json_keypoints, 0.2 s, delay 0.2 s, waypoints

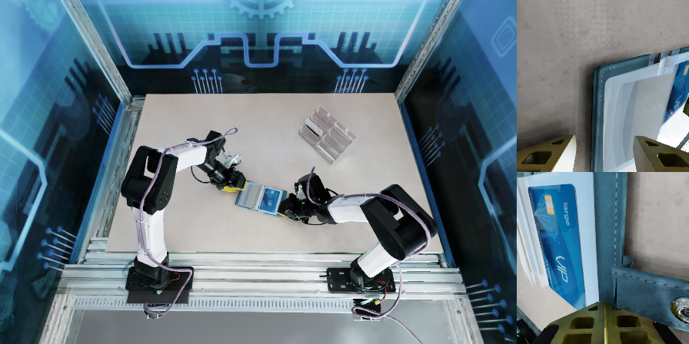R 223 -68 12, 19 66 -72, -18 -70 -69, 0. L 304 78 24, -18 -59 -79, -20 -76 62, 39. Camera -159 -6 953, 50 1 -87, 1 -100 -1
{"right": {"points": [201.2, -147.8, 98.8, 225.3, -61.0, 18.9, 221.6, -75.0, 5.1]}, "left": {"points": [326.3, 149.1, 118.1, 298.5, 55.9, 41.8, 310.4, 100.9, 5.4]}}

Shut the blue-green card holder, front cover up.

{"right": {"points": [200.5, -147.7, 98.5, 223.4, -62.6, 16.3, 219.5, -76.9, 2.9]}, "left": {"points": [318.4, 130.6, 115.5, 291.9, 38.4, 37.5, 304.2, 84.3, 1.7]}}
